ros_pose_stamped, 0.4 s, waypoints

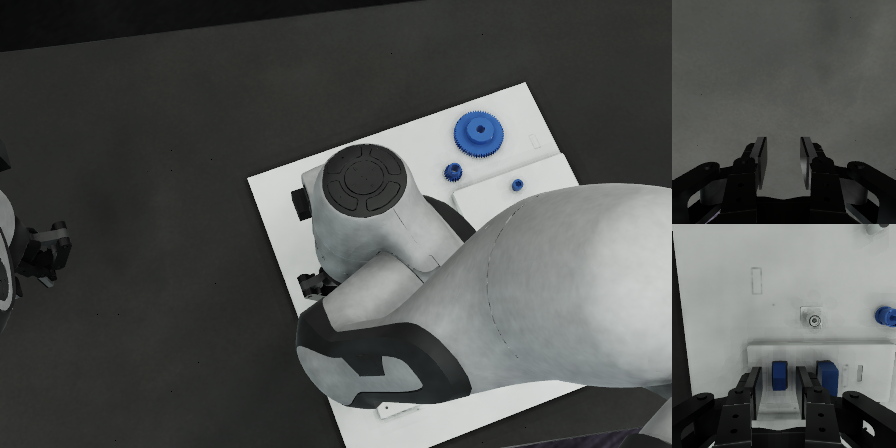R 400 -42 38, -1 0 -100, 18 -98 0, 26. L 430 290 181, 0 0 -100, 18 -98 0, 26. Camera 157 26 1007, 31 -6 -95, -18 -98 0
right_pose: {position: {x: 0.3998, y: -0.0419, z: 0.0378}, orientation: {x: 0.996, y: 0.089, z: -0.006, w: 0.000}}
right_gripper: {position: 0.0259}
left_pose: {position: {x: 0.4298, y: 0.2904, z: 0.1812}, orientation: {x: 0.996, y: 0.090, z: -0.002, w: 0.000}}
left_gripper: {position: 0.0258}

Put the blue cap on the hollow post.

right_pose: {position: {x: 0.4038, y: -0.0478, z: 0.0728}, orientation: {x: 0.996, y: 0.091, z: -0.002, w: 0.001}}
right_gripper: {position: 0.0260}
left_pose: {position: {x: 0.4305, y: 0.2905, z: 0.1807}, orientation: {x: 0.996, y: 0.090, z: -0.002, w: 0.000}}
left_gripper: {position: 0.0262}
